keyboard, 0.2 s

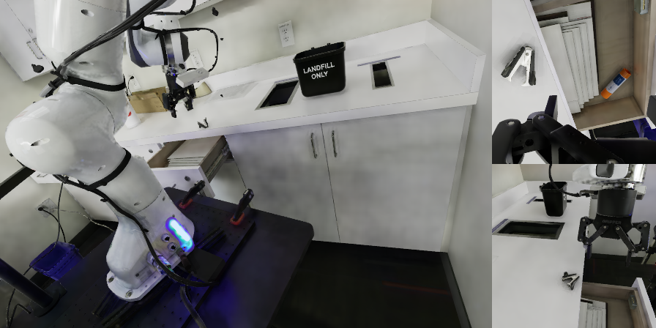R -355 258 941, -30 95 11, -56 -8 -82, 88. Camera 374, -16 51 84, 95 30 0

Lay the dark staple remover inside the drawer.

> d5 w24 k3 e5 l4 x1
